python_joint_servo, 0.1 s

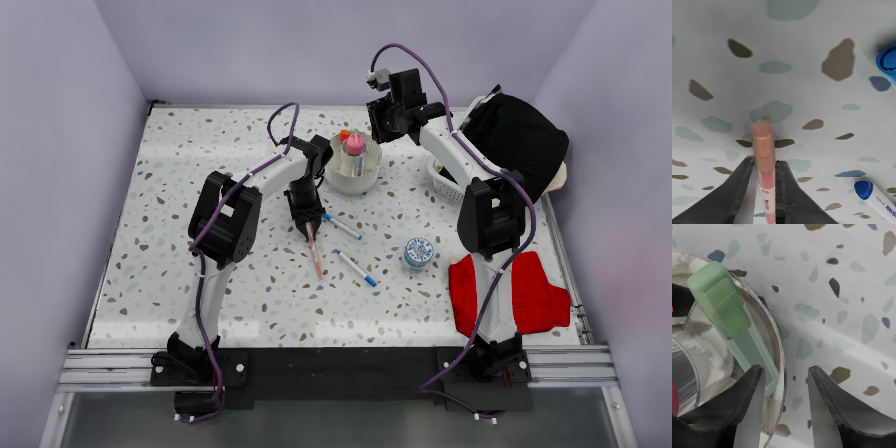R joints 20 129 116 -31 -5 -6, 549 -97 130, 64 32 -70, 45 -89 1, 24. L joints -30 130 103 -68 5 -43, 317 77 23, -12 -4 -99, 23 -97 2, 9. Camera -149 42 945, 47 -3 -88, -1 -100 3
right.servo_j([0.346, 2.250, 2.020, -0.545, -0.085, -0.100])
right.gripper.move(0.024)
left.servo_j([-0.517, 2.275, 1.798, -1.182, 0.095, -0.743])
left.gripper.move(0.009)

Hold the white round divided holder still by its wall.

right.servo_j([0.345, 2.247, 2.023, -0.534, -0.092, -0.107])
right.gripper.move(0.023)
left.servo_j([-0.499, 2.084, 1.737, -1.072, 0.101, -0.669])
left.gripper.move(0.000)
